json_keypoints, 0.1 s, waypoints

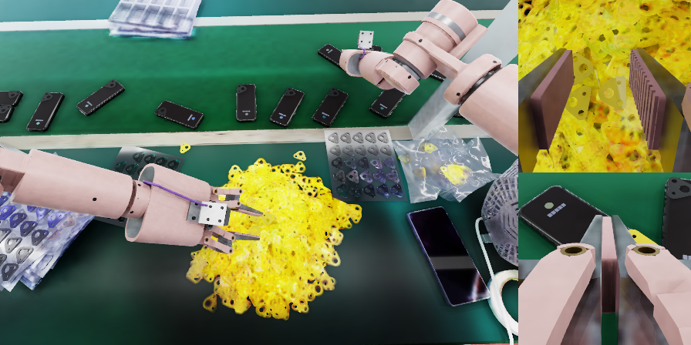R 733 -363 42, 81 -11 -57, -14 -99 0, 0. L 306 -115 75, 4 -65 -76, -97 17 -19, 32. Camera 195 -128 497, 44 0 -90, -3 -100 -1
{"right": {"points": [636.1, -348.8, 110.8, 734.8, -352.6, 42.0, 732.0, -372.4, 42.0]}, "left": {"points": [302.0, -37.2, 166.6, 281.1, -110.3, 70.2, 331.2, -119.0, 79.9]}}

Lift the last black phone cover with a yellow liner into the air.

{"right": {"points": [654.1, -361.9, 109.0, 753.7, -367.6, 41.5, 750.5, -387.4, 41.5]}, "left": {"points": [302.0, -36.8, 166.3, 279.9, -110.0, 69.9, 332.5, -119.1, 80.0]}}
